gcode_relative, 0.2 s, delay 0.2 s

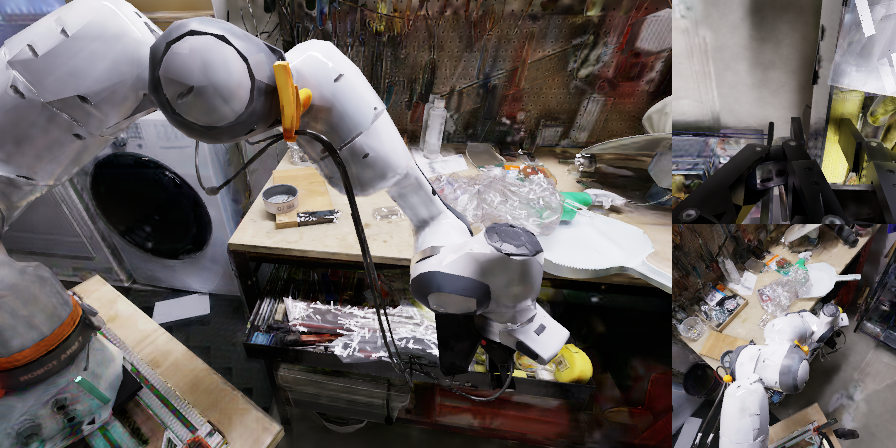R 457 -548 -158, 9 -16 -98, 89 45 1, 32. Camera 22 -509 453, 64 48 -59, 59 -81 -2

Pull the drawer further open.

G91 G1 X-15.2 Y-7.1 Z-0.6 A0.3 B0.1 C0.0 S31.7
